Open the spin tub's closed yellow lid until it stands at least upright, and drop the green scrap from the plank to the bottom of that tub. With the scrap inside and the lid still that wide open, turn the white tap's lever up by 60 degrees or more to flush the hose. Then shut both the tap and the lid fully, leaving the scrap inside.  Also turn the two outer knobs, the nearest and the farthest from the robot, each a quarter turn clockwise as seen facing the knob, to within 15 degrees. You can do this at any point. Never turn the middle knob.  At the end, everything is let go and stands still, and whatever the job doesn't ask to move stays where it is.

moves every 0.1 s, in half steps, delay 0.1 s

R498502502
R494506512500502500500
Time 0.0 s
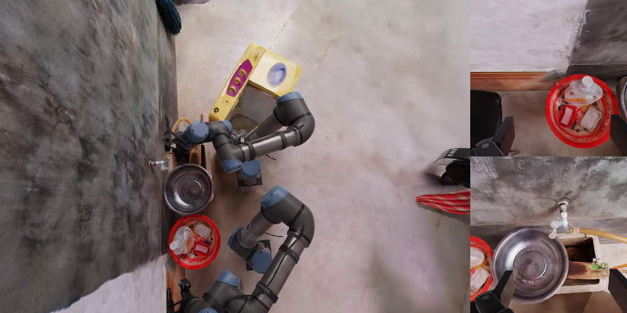C576 R434765322452588497493499600088 L448767165452588497491499600088

R487512524500504498500
R479520541502506496500
R473528557502508494500
R470532575502508496500
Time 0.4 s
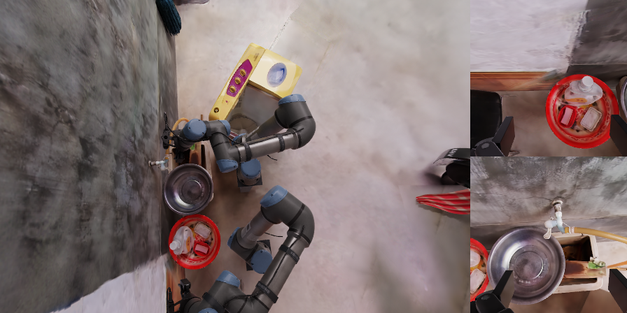C576 R431768328453589500497499600088 L448767165452588497491499600088

R470540593500510496500
R473548609500512496500
R477556627500514494500
R485562644498514494500
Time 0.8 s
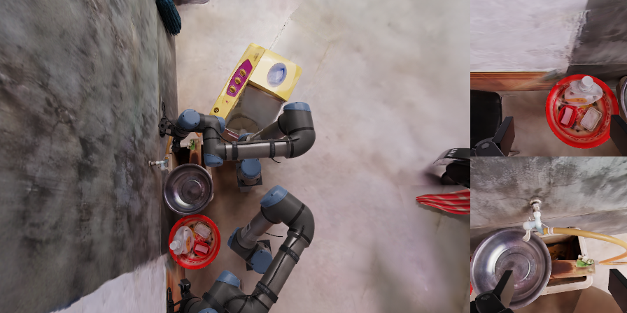C576 R426776347456590503504499600088 L448767165452588497491499600088

R498566662498516496500
R514572676498516498500
R532576685498516498500
R553582693496516500500
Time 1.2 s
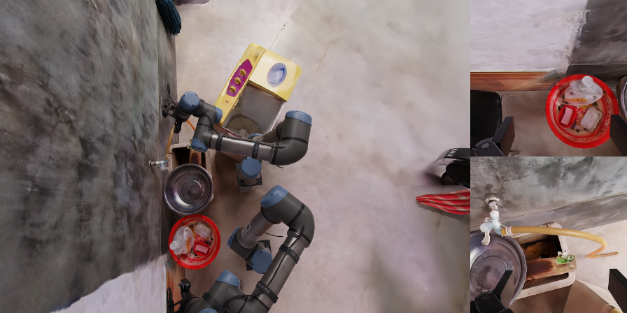C576 R427789377458591506514500599088 L448767165452588497491499600088

R575584696496518502500
R597586694498518504500
R617586685500518504500
R634586673500518504500
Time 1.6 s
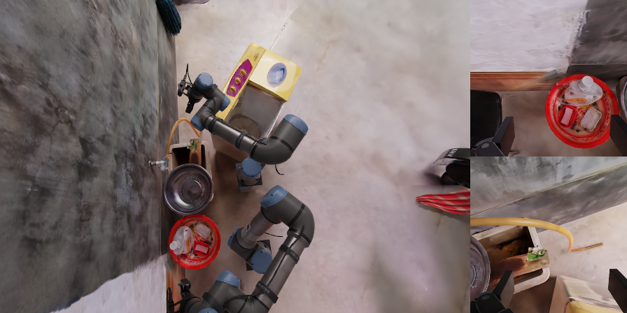C576 R443804412457590509525502597088 L448767165452588497491499600088

R650586658500518506500
R659582640502516508500
R665578620504514508500
R662572600504514506500
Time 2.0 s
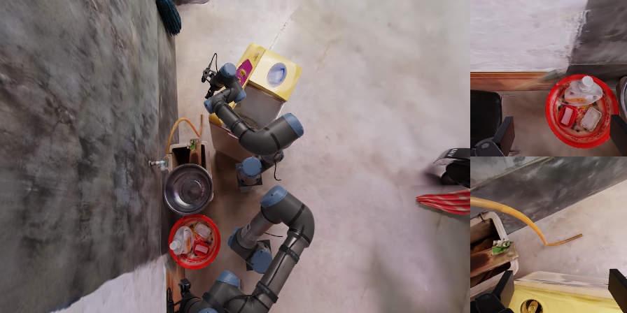C576 R471819439455588515535502594088 L448767165452588497491499600088

R656566580504514506500
R644560563504512506500
R627550547504510506500
R603540534502508504500
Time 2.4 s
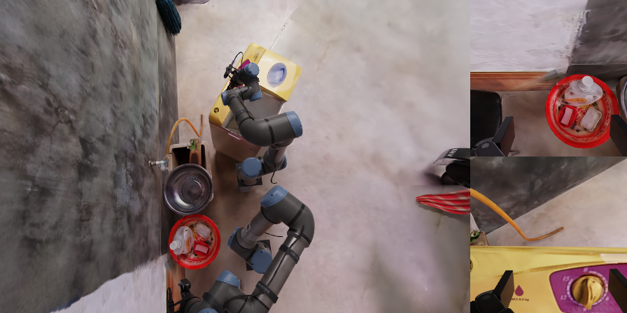C576 R498830452453586521542501591088 L448767165452588497491499600088

R577530522502506502500
R546520513
R520508506
R504502502
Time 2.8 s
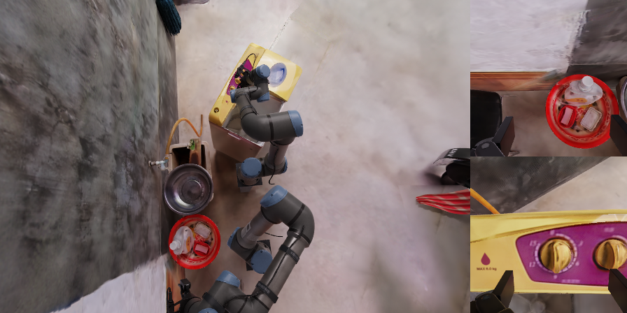C576 R508834455453585523545500589088 L448767165452588497491499600088

hold
hold
hold
R496508502500502500460
R492514502500502500460
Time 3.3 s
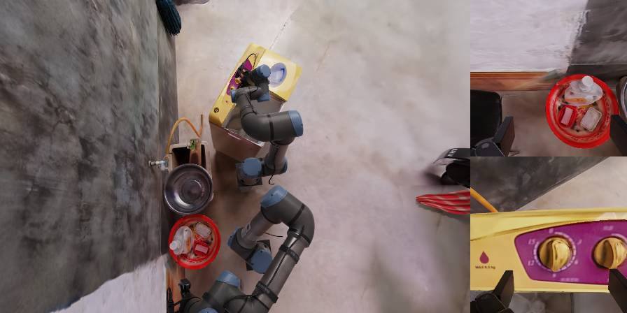C576 R508834455453585523545500589086 L448767165452588497491499600088

R490520502500502500460
R490518502500500500460
R492518502500500500472
R492516500500500500483
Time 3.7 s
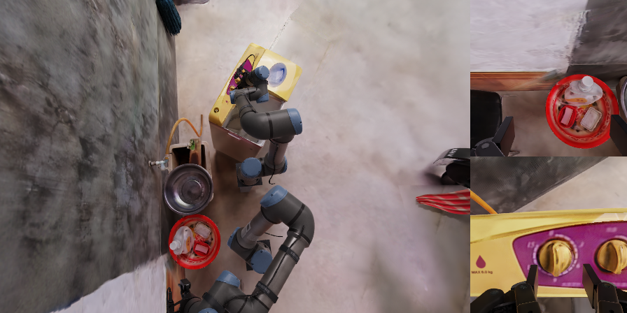C576 R506837455453585524545500589031 L448767165452588497491499600088

R494514500
R494512500
R496512502
R496512502
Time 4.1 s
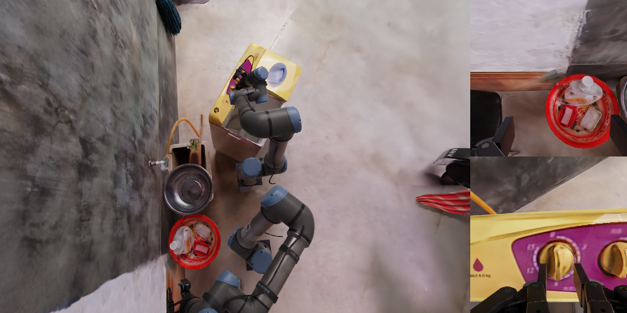C576 R505839456453585524545500589028 L448767165452588497491499600088

R496510502
R496510500
R496508500
R496508500
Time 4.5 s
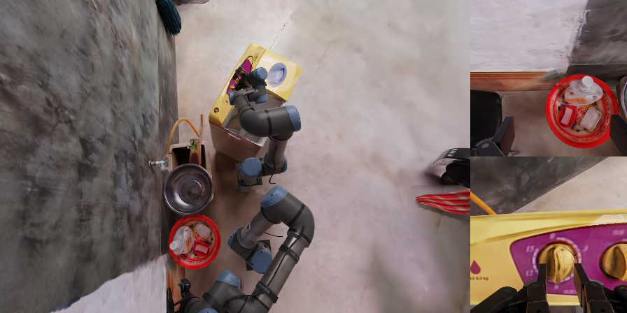C576 R504840456453585524545500589028 L448767165452588497491499600088

R496508500
R498508500
R498508500
R498506500
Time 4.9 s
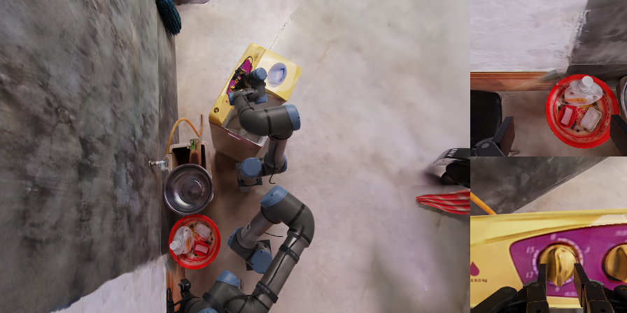C576 R504841456453585524545500589028 L448767165452588497491499600088

R496506500
R498506500
R498508502
R498508500
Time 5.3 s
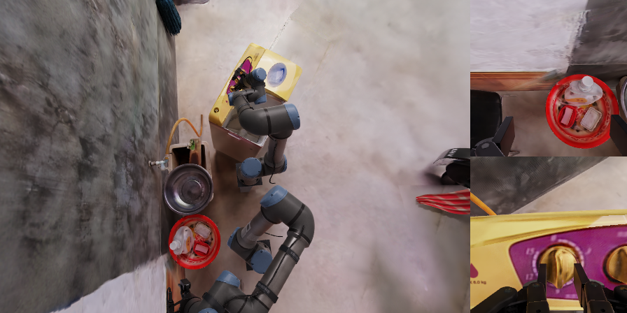C576 R503842456453585524545500589028 L448767165452588497491499600088

R498508500
R496506500
R498506502
R498504500
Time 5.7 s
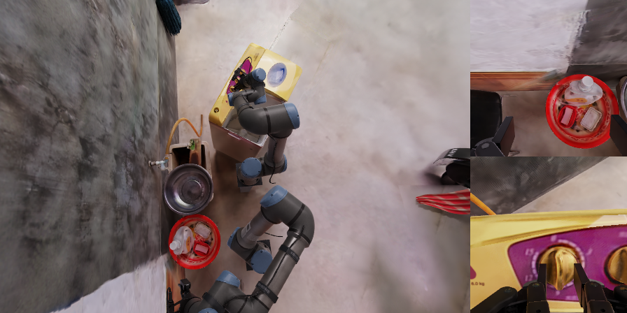C576 R503843457453585524545500589028 L448767165452588497491499600088

hold
hold
hold
R500500500500500500482
R500500500500502500482
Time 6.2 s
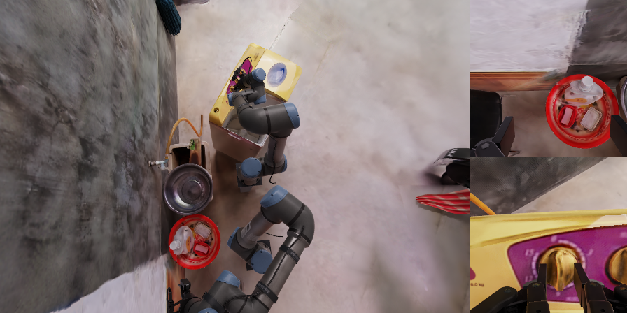C576 R503843457453585524545500589027 L448767165452588497491499600088

R500500500498502502484
R500500500498504502500
R500500500476542513500
R500500500454582521500
